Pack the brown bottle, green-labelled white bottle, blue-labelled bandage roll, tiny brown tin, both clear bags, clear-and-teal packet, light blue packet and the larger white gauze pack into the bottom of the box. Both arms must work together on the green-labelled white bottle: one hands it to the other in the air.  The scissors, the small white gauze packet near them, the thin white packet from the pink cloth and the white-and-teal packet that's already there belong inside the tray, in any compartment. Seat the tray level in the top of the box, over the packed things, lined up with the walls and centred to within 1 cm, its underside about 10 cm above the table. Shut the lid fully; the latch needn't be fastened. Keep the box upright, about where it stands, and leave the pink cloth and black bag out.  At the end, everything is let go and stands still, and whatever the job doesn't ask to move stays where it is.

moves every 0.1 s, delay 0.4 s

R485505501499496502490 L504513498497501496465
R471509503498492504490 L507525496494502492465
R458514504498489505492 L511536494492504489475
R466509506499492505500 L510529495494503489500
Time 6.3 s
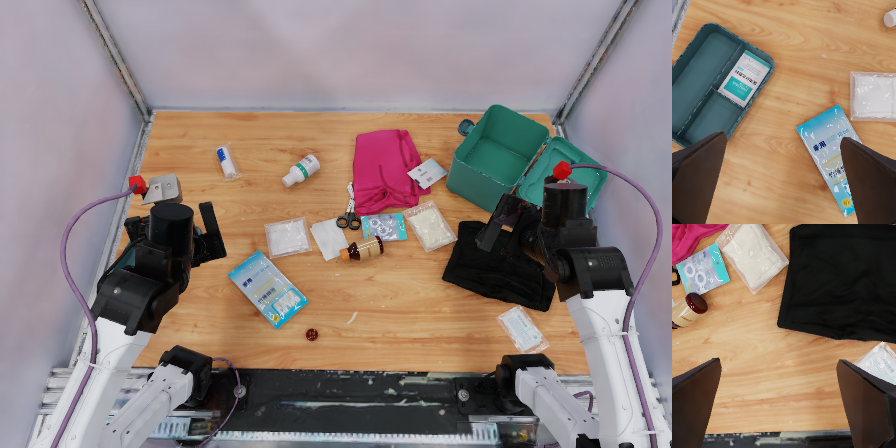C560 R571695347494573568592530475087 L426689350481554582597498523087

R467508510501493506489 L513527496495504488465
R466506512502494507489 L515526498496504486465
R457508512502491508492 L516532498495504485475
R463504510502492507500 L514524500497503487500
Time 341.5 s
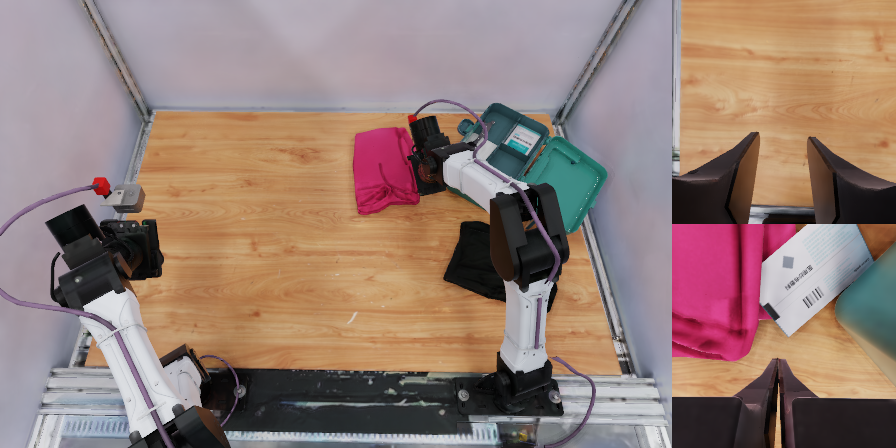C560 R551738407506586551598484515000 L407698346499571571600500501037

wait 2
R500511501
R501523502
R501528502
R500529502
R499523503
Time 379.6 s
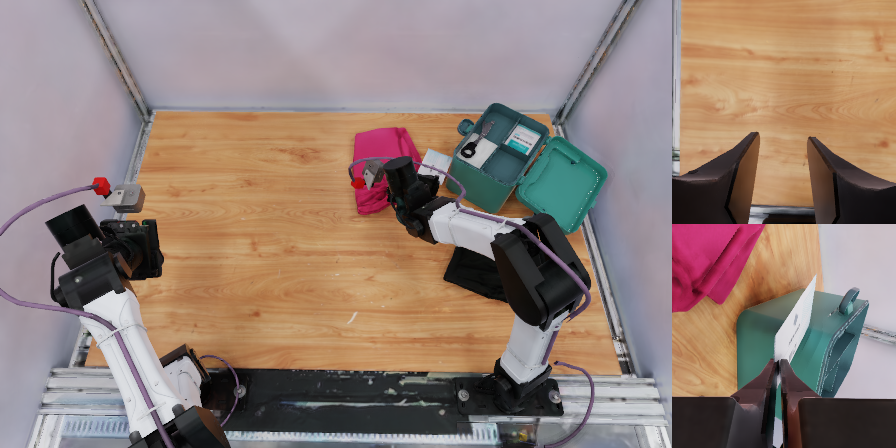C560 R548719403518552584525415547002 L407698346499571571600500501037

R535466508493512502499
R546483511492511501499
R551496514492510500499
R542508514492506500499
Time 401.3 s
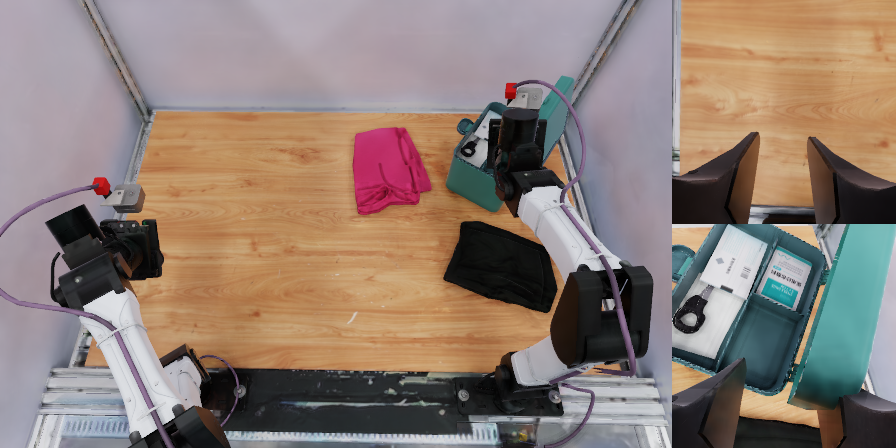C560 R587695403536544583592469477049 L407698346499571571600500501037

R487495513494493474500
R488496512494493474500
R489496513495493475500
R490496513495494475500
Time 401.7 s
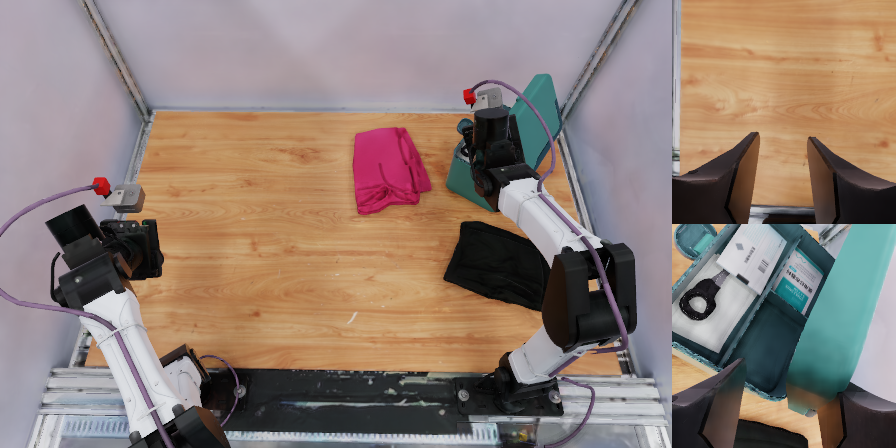C560 R582699406536545582586450490049 L407698346499571571600500501037

R491496513496494475500
R491496512496494475500
R492496512497493476500
R492490506499495480500
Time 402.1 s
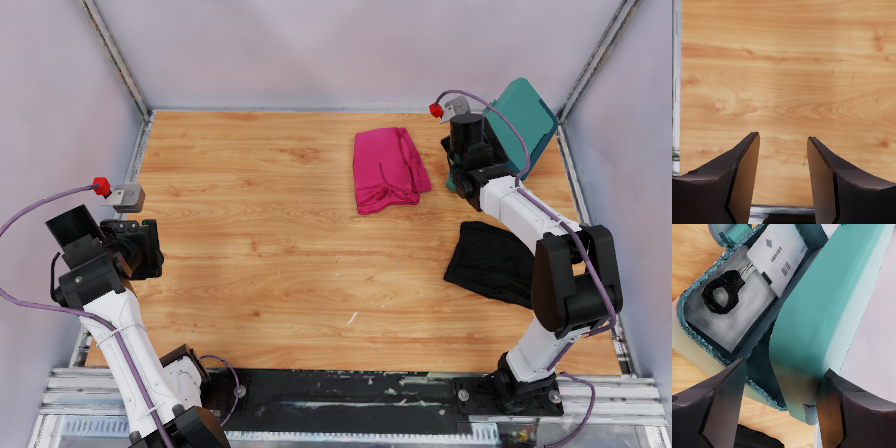C560 R577705409536547581574433506049 L407698346499571571600500501037

R491490501500497485500
R490491493500499490500
R490491488501501493500
R492492484501502494500
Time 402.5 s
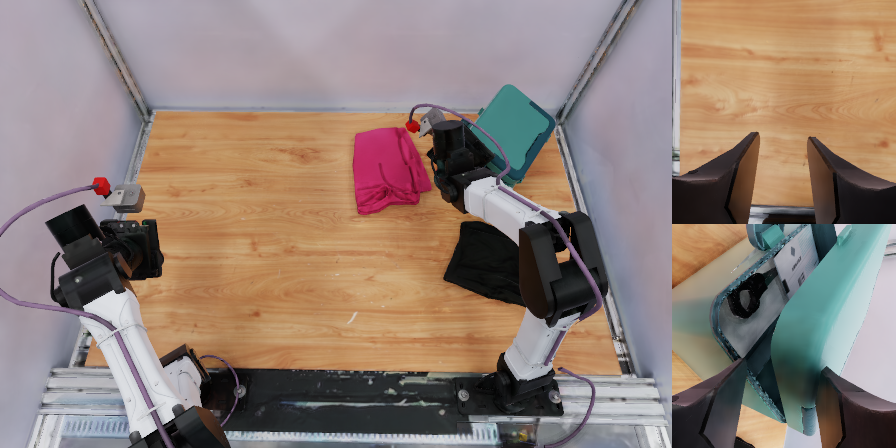C560 R573709412537545581556419519048 L407698346499571571600500501037

R493491482502503495500
R490483476502503496500
R487474473503503498500
R490471476504504499500
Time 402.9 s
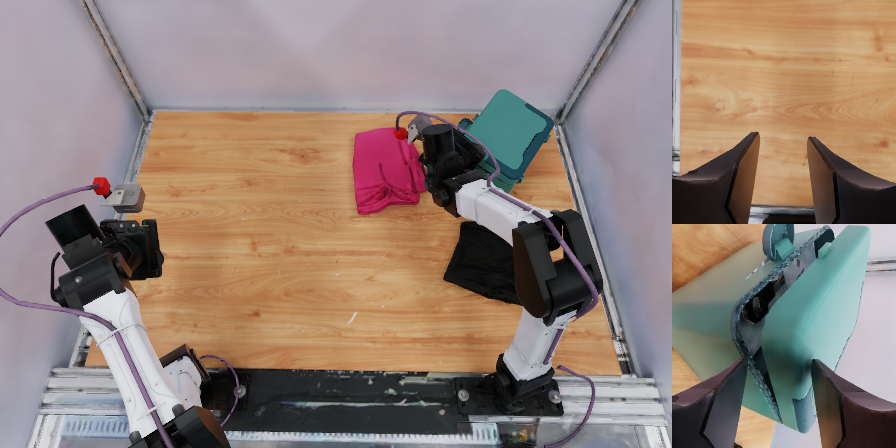C560 R569710411537544582551417522048 L407698346499571571600500501037

R488464469503504499500
R486463461501505498500
R490470466500505498500
R496475475500505498500
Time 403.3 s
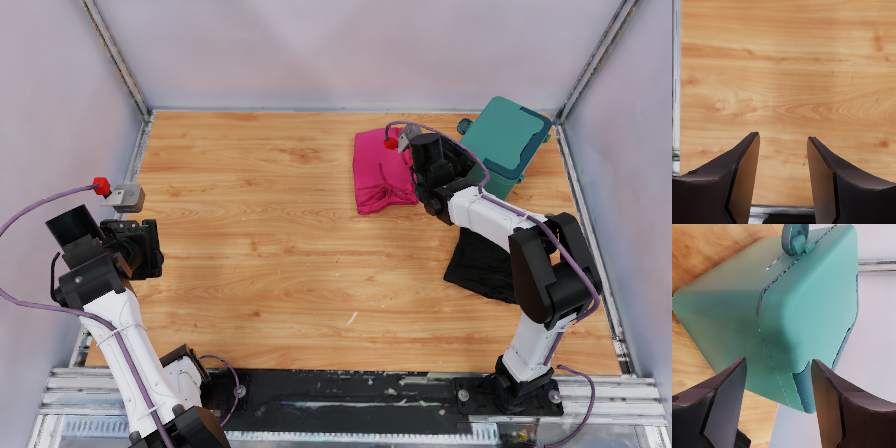C560 R563708406536543583548415523048 L407698346499571571600500501037

R506481487501506499500
R510484493501506498500
R508483495502505499500
R507482496503505499500
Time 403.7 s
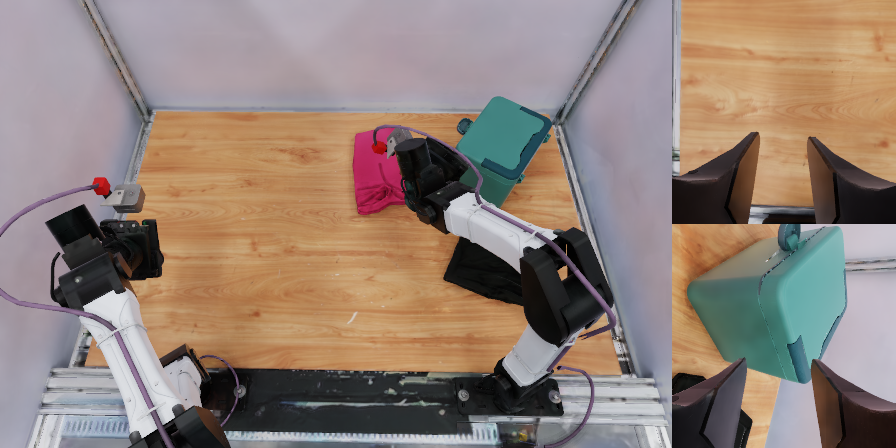C560 R557703399535543583548415523048 L407698346499571571600500501037

R507481496503505499500
R507481497503505499500
R507481497503505499500
R507481497504505499500
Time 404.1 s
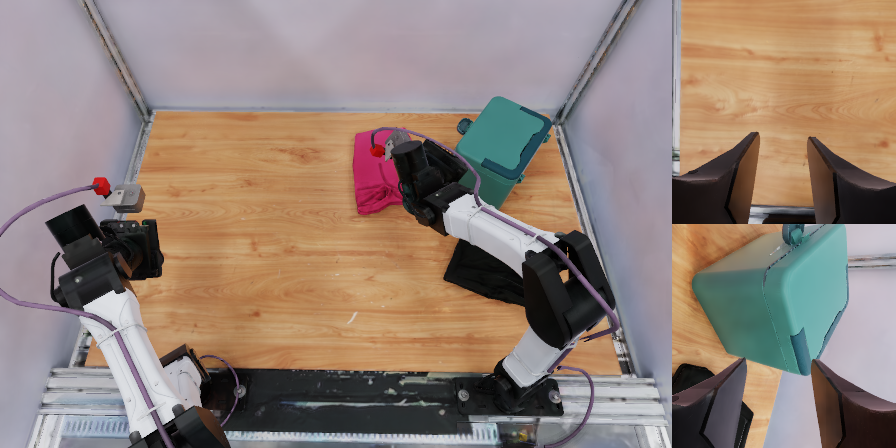C560 R557703397536544582548415524048 L407698346499571571600500501037

R507481497504505499500
R506481497504505499500
R506481497504504499500
R506481497504504500500
R506481497503504500500
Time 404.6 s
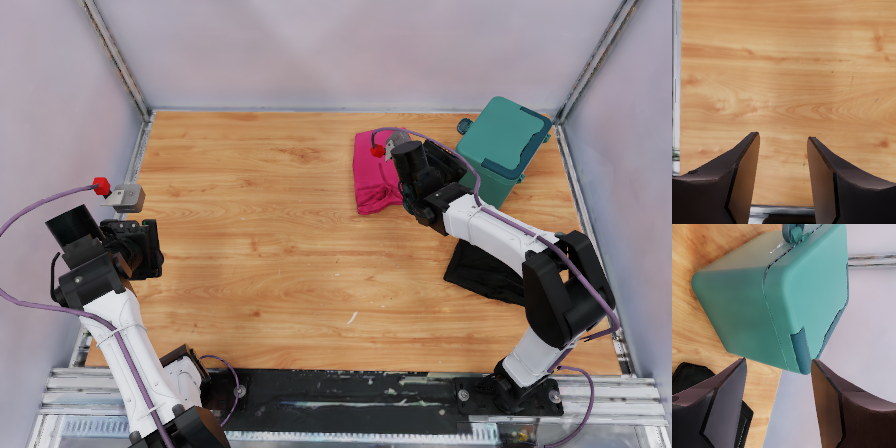C560 R558703397537544582547415524048 L407698346499571571600500501037

R506481497503504500500
R506481497503504500500
R506481497504504500500
R505481498504504500500
R505482498504504500500
R505483498503504500500
R505484498503503500500
R505485498503503499500
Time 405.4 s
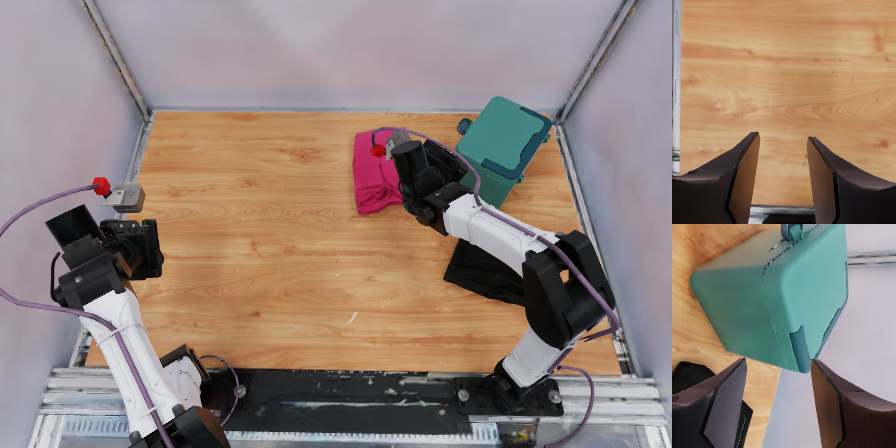C560 R558703396537544582547415524048 L407698346499571571600500501037

R505486497503503499500
R505485497503503499500
R505486497503503499500
R505486497503503499500
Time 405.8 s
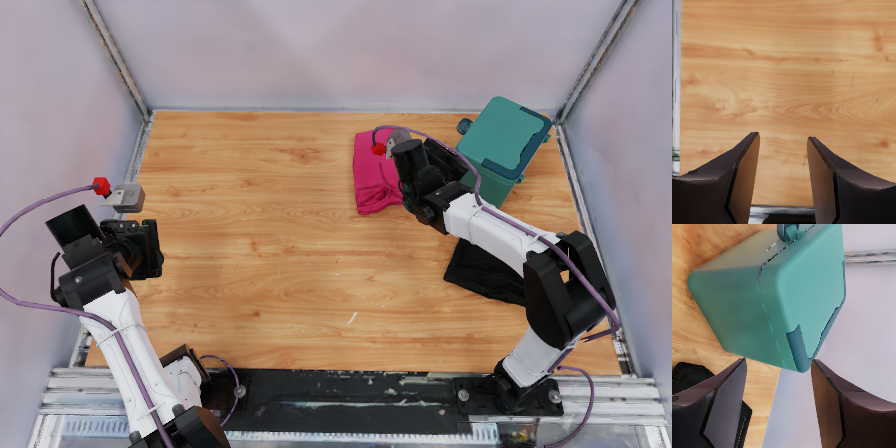C560 R558702397538544582548415523048 L407698346499571571600500501037

R504486498503503499500
R504486498503503499500
R504486498503503500500
R504486498503503500500
R504486498503503500500
R504486498502502500500
R504486498502502500500
R504487498502502500500
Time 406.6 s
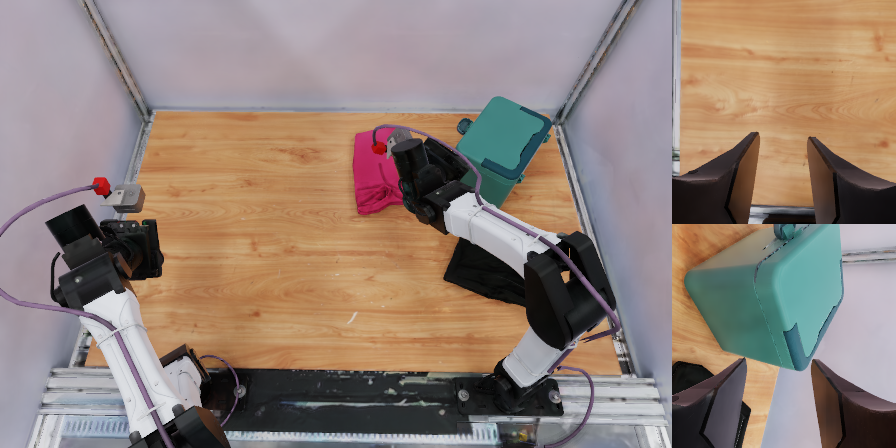C560 R558701396538543582548415523048 L407698346499571571600500501037

done
